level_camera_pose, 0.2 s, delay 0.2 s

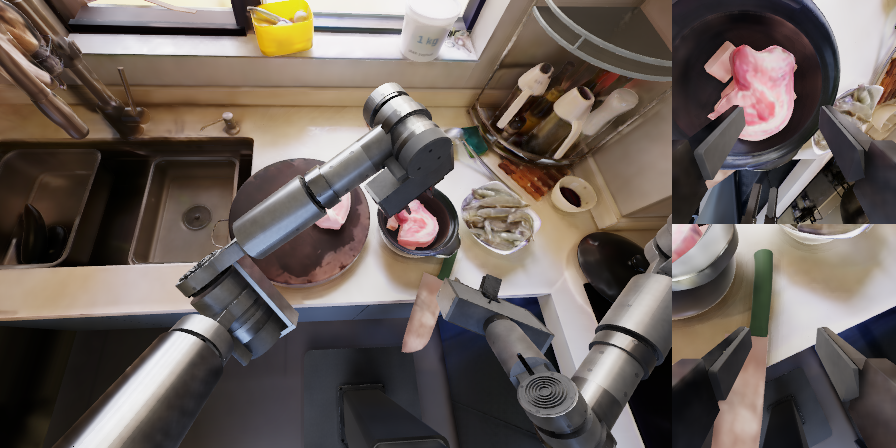R 302 572 112, 22 81 54, 93 0 -37, 44. L 203 527 285, 43 90 6, 76 -40 51, 51. Camera 654, 5 92 40, 100 -5 0
R575643278522581554593500463044 L551632321543590506576460551051

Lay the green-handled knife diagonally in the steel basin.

R575643278522581554593500462044 L556626315576563483561443555050
